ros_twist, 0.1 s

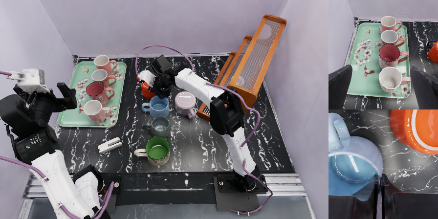R 403 38 83, 19 44 -88, 97 -23 10, 6. L 252 375 339, 99 4 -15, 4 -100 0, 87. Camera -126 17 852, 51 0 -86, -1 -100 -1

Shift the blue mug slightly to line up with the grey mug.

right_twist: {linear: {x: -0.001, y: -0.005, z: 0.002}, angular: {x: 0.00, y: 0.00, z: 0.00}}
right_gripper: {position: 0.040}
left_twist: {linear: {x: 0.000, y: 0.000, z: 0.000}, angular: {x: 0.00, y: 0.00, z: 0.00}}
left_gripper: {position: 0.088}
